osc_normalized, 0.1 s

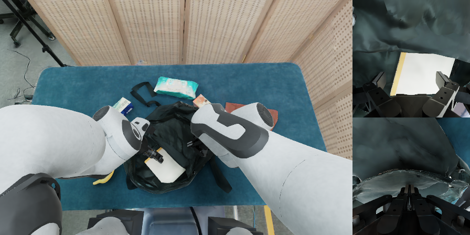R 357 -46 131, -5 51 -86, -99 -11 0, 1. L 312 109 40, -22 -42 -88, -37 -80 47, 85. Camera 172 -3 856, 38 3 -93, 7 -100 -1

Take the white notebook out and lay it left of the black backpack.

[0.000, 0.000, 0.000, 0.000, 0.000, 0.000, 1.00, -0.001, 0.001, -0.002, 0.000, 0.000, 0.000, -1.00]
